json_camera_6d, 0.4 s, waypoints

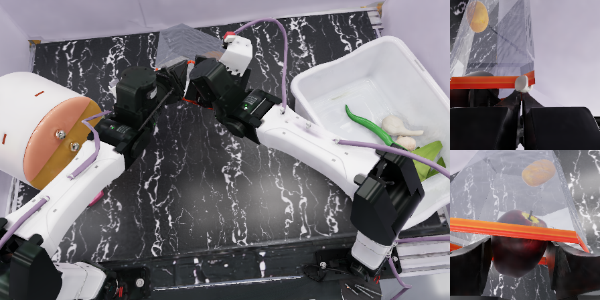R -37 -153 752, -18 -58 80, 94 15 32, 69. L -100 -188 696, 15 -71 69, -33 -69 -64, 1. Camera 825, -1 -35 -94
{"right": {"position": [-0.037, -0.153, 0.752], "rotation": [0.304, -0.803, -0.513, 0.935, 0.149, 0.321], "gripper": 0.069}, "left": {"position": [-0.100, -0.188, 0.696], "rotation": [-0.931, 0.133, 0.339, -0.333, -0.689, -0.644], "gripper": 0.001}}

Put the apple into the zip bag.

{"right": {"position": [-0.038, -0.155, 0.752], "rotation": [0.300, -0.798, -0.523, 0.935, 0.137, 0.326], "gripper": 0.029}, "left": {"position": [-0.101, -0.188, 0.696], "rotation": [-0.934, 0.137, 0.331, -0.331, -0.685, -0.650], "gripper": 0.000}}
